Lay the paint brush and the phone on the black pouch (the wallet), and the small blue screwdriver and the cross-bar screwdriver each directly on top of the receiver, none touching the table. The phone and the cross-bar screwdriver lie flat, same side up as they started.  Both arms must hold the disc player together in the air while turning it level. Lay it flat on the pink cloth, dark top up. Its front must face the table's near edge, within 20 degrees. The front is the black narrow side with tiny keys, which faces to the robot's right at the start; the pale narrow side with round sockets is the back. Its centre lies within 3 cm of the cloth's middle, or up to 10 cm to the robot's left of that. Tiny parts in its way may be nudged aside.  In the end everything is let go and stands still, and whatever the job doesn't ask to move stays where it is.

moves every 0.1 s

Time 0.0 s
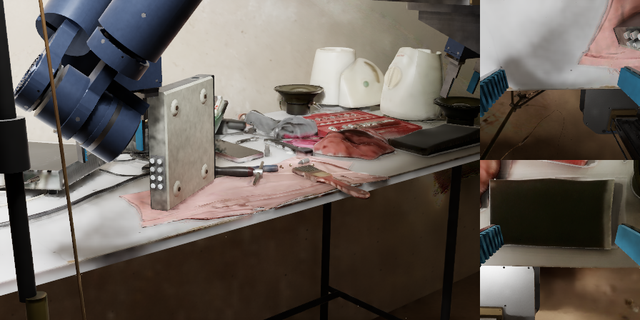C515 R619571642478595524577502564092e677551620 L453570511501600500578499562092e444536459

R495502498499500500500e497500500
R480505491497498501500e487501502
R462509482493497502500e475501503
R445512472490497502500e462500504
R433513462488496501500e452498504
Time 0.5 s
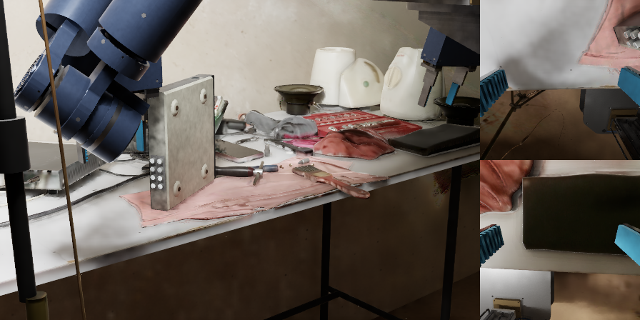C515 R602576633477597512577510563092e665551621 L453570511501600500578499562092e444536459

R426512452488495500500e444494503
R423509444489495499500e438489500
R425507438490496497500e434484497
R430506435492497495500e432478493
R438504435495498493500e433473489
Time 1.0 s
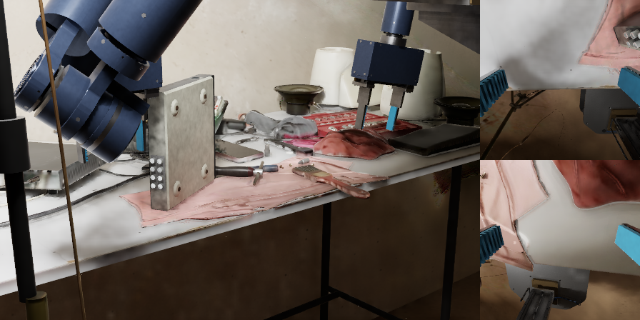C515 R565582601484599493576517563092e633543618 L453570511501600500578499562092e444536459

R446503438499500493500e437468485
R454503444502502493500e443466481
R463502453505504494500e449466478
R469501463506505496500e458467476
R475501472506505497500e467472478
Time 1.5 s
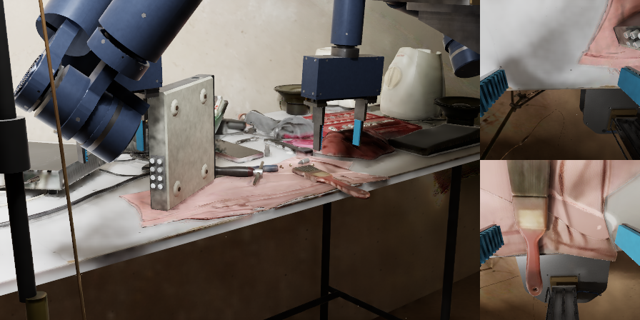C515 R545585577496600500583504556092e607528608 L453570511501600500578499562092e444536459

R480501479507504498500e474475479
R486500486506503499500e482482484
R492499492503502500500e491490491
R497498496e497496497
R499499498
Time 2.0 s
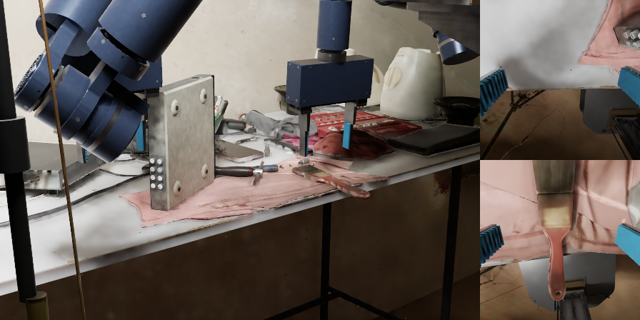C515 R539585572497600507586499551092e599521602 L453570511501600500578499562092e444536459

hold
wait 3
R500505499500499500470
R499511498500499500470
R498513498500499500487
R498512498e503511492
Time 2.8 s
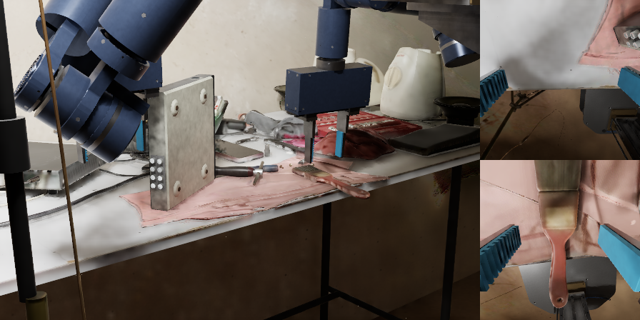C515 R539589572497600507586499552063e600522600 L453570511501600500578499562092e444536459

R499513499e504513492
R500514499
R500513500
R500512500
R500507500
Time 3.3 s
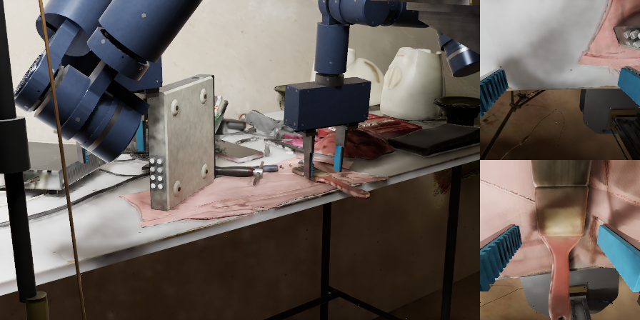C515 R539595571497600507585499552062e601526598 L453570511501600500578499562092e444536459

R500504500
R500504499
R500505499
R500504500
R500502500500500500460
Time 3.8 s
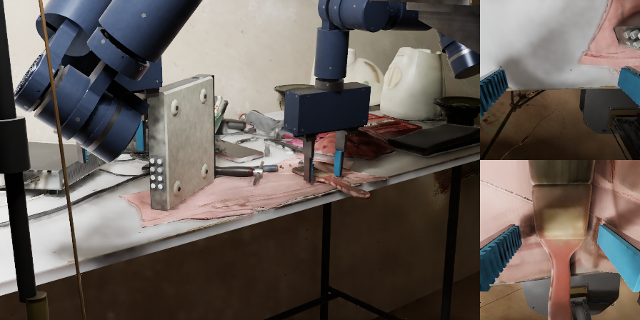C515 R539597571497600507585499552053e602527598 L453570511501600500578499562092e444536459

R500501500500500500460
R500500500500500500460
R500500500500499500463
R500500500500499500463
R500500500500500500463
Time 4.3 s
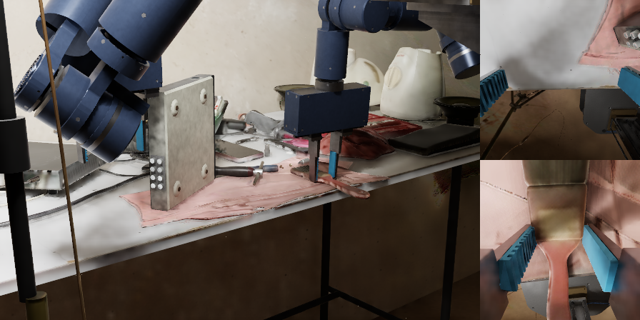C515 R539598571497600507585499552037e601527598 L453570511501600500578499562092e444536459

R500494500
R500488500
R499486500
R499486500
R500486500e499499499
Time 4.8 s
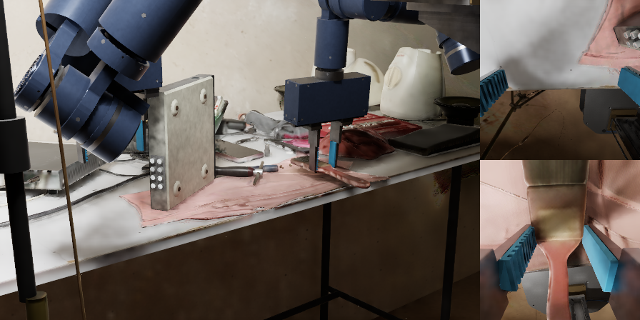C515 R538592572497600507585499552037e601525598 L453570511501600500578499562092e444536459

R500486500e499500498
R500492500
R500498500
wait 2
R500499501e501501502
R501497507499498501490e504504505
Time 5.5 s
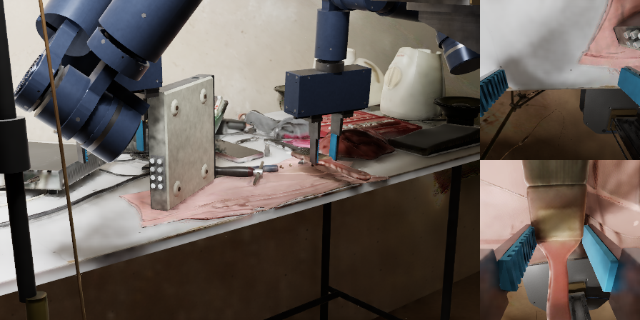C515 R538589572497600506585500553037e601525598 L453570511501600500578499562092e444536459

R503496515499496501490e508508509
R506495524499495501490e511511511
R508493531498494501490e515514514
R512492540498494501490e519516516
R517492548499495502490e523518517
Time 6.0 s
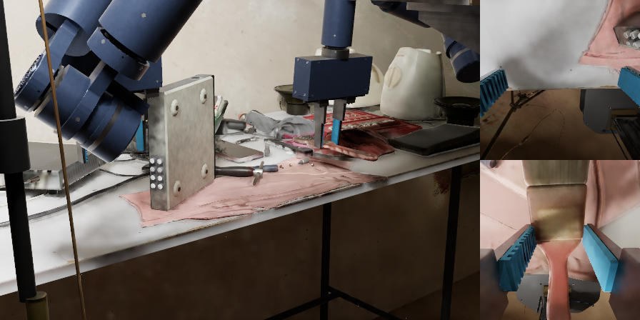C515 R542585588494600503578503562037e608532605 L453570511501600500578499562092e444536459

R523493556500495502490e526520518
R530494562500496501490e529520517
R538495567501498501490e532520516
R547496569502499501490e535521514
R557498569502500499490e536520512
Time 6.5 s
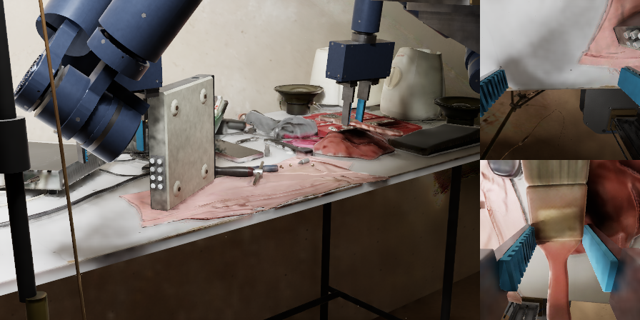C515 R558582619491600504573504568037e623542613 L453570511501600500578499562092e444536459

R564500565502502498490e536518510
R570500559503503498490e536516509
R572499551503503497490e535514507
R573499544502504496490e532511505
R569499534502504496490e529509503
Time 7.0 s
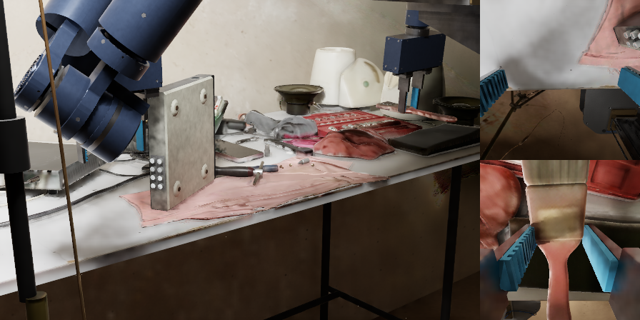C515 R598581651497600509576496565037e642550618 L453570511501600500578499562092e444536459

R562499526501504496490e526508502
R552499519501504496490e520505501
R539499512501503497490e515504500
R523499506e509502500
R508499502e504501500
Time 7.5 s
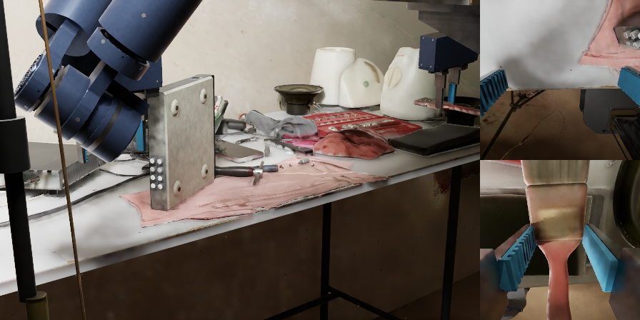C515 R618581659502599511578492562037e651553618 L453570511501600500578499562092e444536459

hold
hold
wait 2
R500506500
R500512500
R501514500
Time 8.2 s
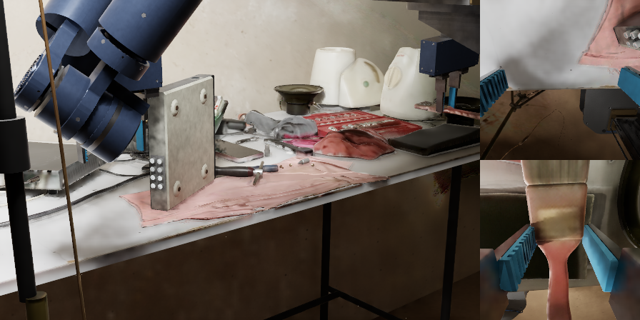C515 R618584659502599510579492561037e653554617 L453570511501600500578499562092e444536459

R501514500e522500504
R500514500e525498507
R502512500
R501508500
R500505500
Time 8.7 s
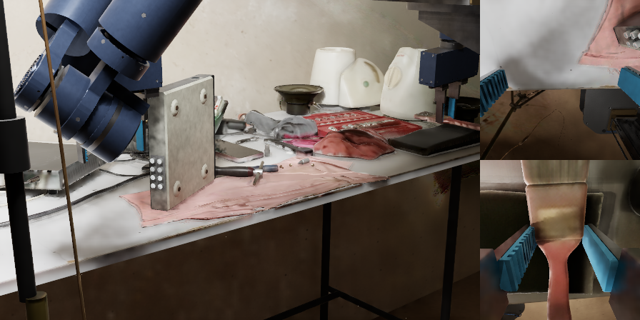C515 R619589659502599511578492562037e660554618 L453570511501600500578499562092e444536459

R500504500e517494509
R500504500e520492512
R501504500
R500502500500500500517
R500501500500500500517e505498503
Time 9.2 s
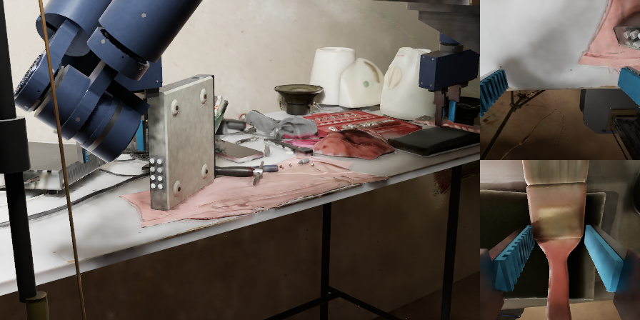C515 R619591659502599511578492561048e665552621 L453570511501600500578499562092e444536459

R500500500500500500512e504498503
hold
hold
hold
R500494500
R500488500
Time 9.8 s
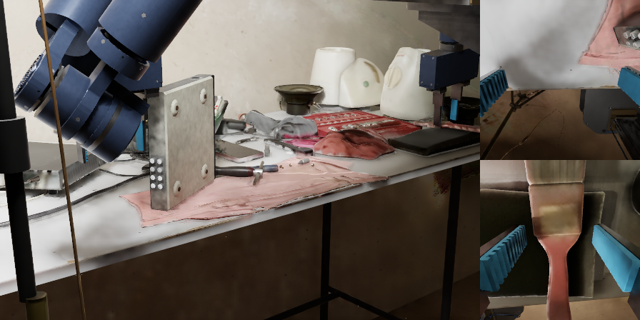C515 R619590659503599511578491562054e666551622 L453570511501600500578499562092e444536459

R500487500e505489513
R500486500e508487516
R501485501
R500486501
R500492500
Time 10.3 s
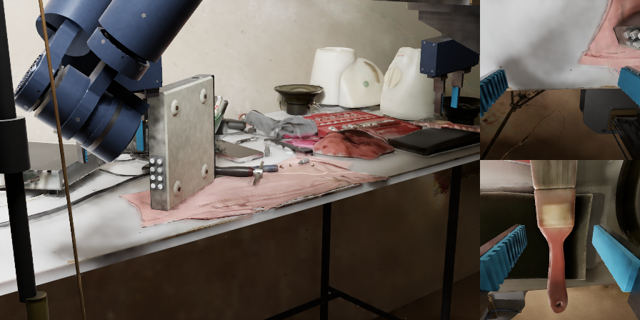C515 R619583659502599511578491562054e666547627 L453570511501600500578499562092e444536459

R500498500e504496505
Re505496504
hold
hold
hold
R483501497500500501500e489499501
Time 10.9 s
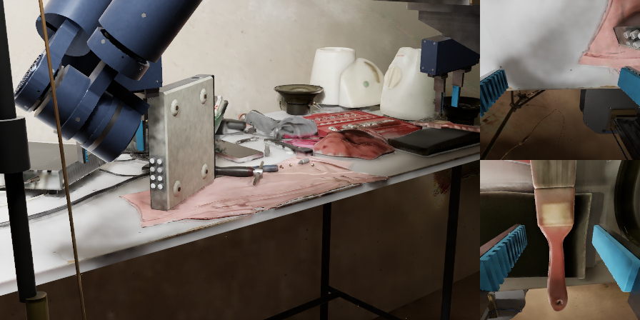C515 R618582659502599511579492561054e664545628 L453570511501600500578499562092e444536459

R443503488501500503500e463496502
R402501476503499504500e436490500
R387494467507499505500e424483496
R397488465509498506500e430479491
R433489475507498504500e454484492
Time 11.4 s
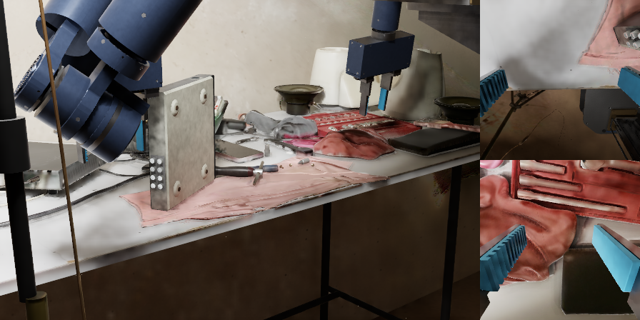C515 R574581645494598519579493561054e637540626 L453570511501600500578499562092e444536459

R473494489503499502500e481492496
R495498498
hold
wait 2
R496501498e497498500
R484503494502500501500e491496498
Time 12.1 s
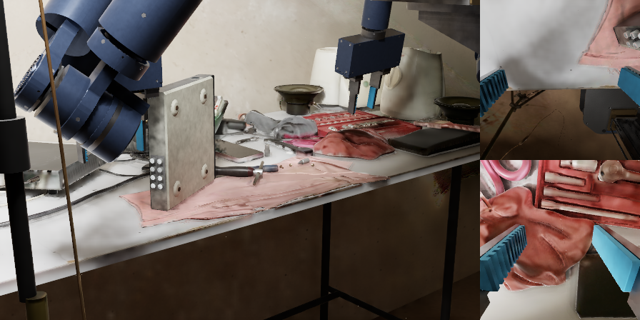C515 R566580642493597522579492561054e631537625 L453570511501600500578499562092e444536459

R468505488504500502500e483492496
R456506482506499504500e476488494
R447507478508499505500e472485491
R442508476509499507500e468482488
R439507475510499508500e467480485
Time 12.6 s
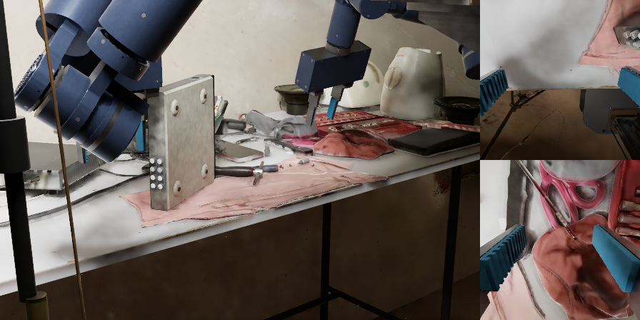C515 R540584631483592535580492560054e618530620 L453570511501600500578499562092e444536459

R440506476511499509500e466478482
R441503479512498511500e469478480
R445500482511497512500e472480479
R450497485510497512500e475481479
R456495488509497511500e478483479
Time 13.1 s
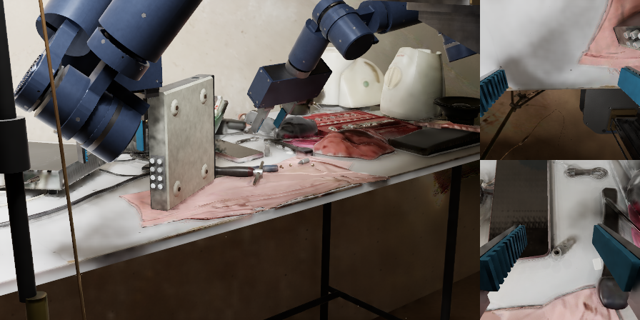C515 R511585621463578551579497561054e603520610 L453570511501600500578499562092e444536459

R464493492508497509500e483486481
R472493494506498507500e487490485
R484495496503499504500e493494491
R494498498e498498497
hold
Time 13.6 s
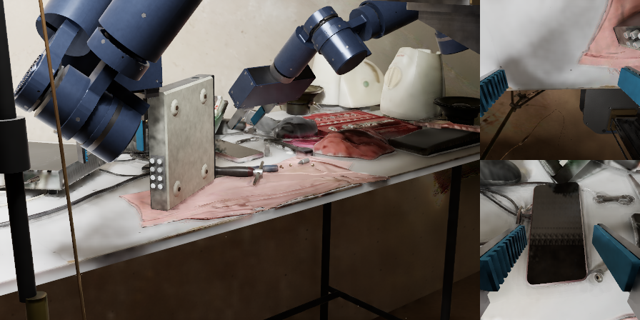C515 R501582619456571555578500563054e598516604 L453570511501600500578499562092e444536459

hold
hold
hold
R498505501500499500538
R496511502500499500538
R495513502500500500520
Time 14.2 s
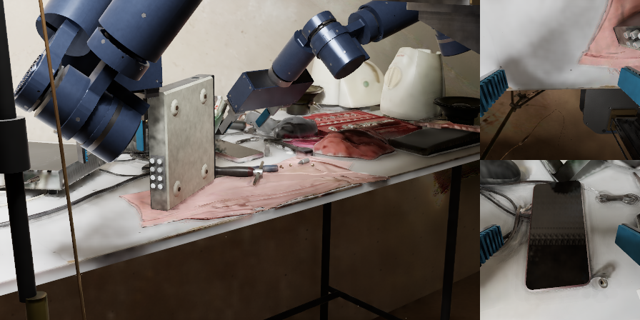C515 R500585620455570555577500563092e598517602 L453570511501600500578499562092e444536459

R496510501e502516487
R497510501e504517488
R497513502
R496513503
R497510502
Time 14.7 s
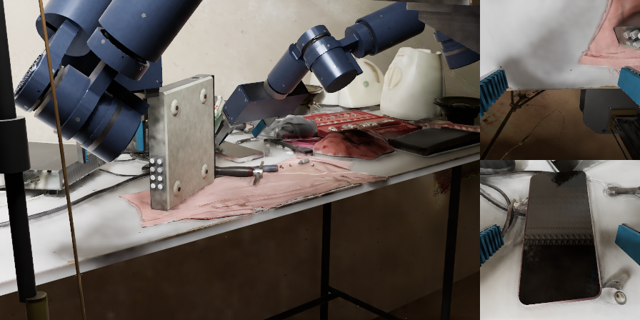C515 R498591621455570555577500563092e598522596 L453570511501600500578499562092e444536459

R497510502
R497512503
R496513503500499500500e501508487
R497510503
R499507501
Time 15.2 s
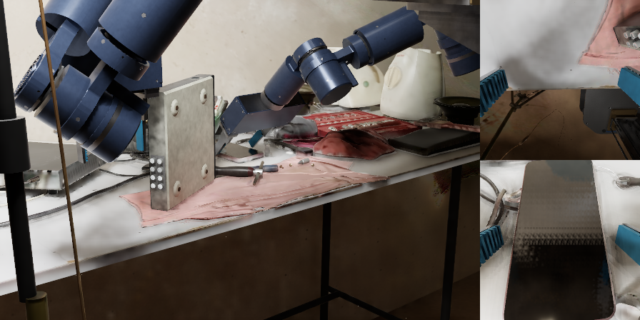C515 R496596623455570555577500564092e598524591 L453570511501600500578499562092e444536459

R499505501
R499505501
R498505500
R499502500500500500460
R500500500500500500460
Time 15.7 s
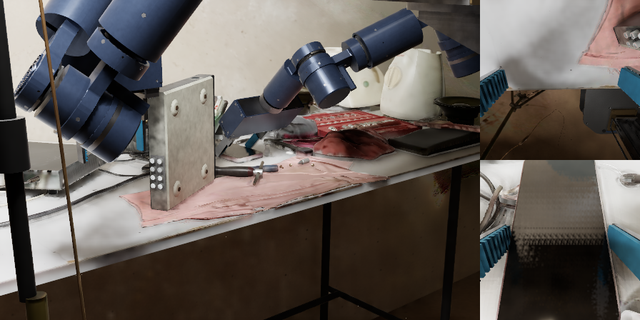C515 R496598623455570555577500564076e598525589 L453570511501600500578499562092e444536459

R500500500500500500460
R501500500500500500460
R500500500500500500460
hold
hold
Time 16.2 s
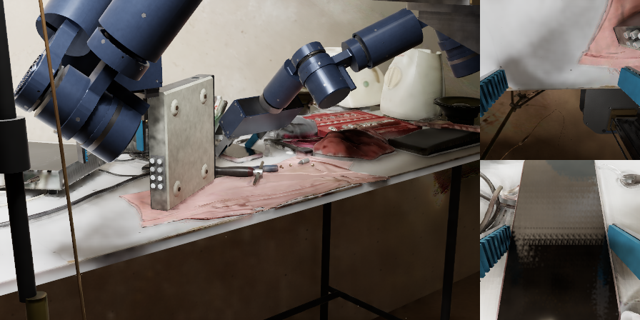C515 R496598623455570555577500564077e598525589 L453570511501600500578499562092e444536459

hold
hold
R500494500
R500488500
R500486501
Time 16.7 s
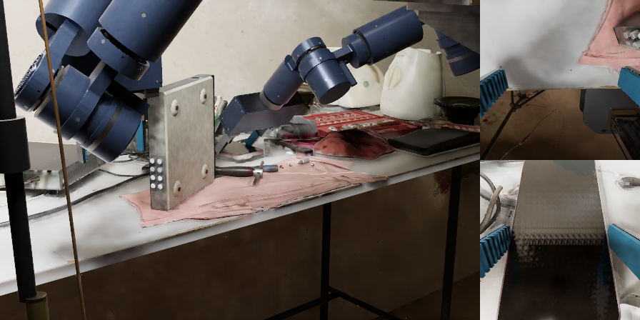C515 R496595622455571554577500564077e598524591 L453570511501600500578499562092e444536459

R500488501
R500488502
R500486501
R500485501
R500488501
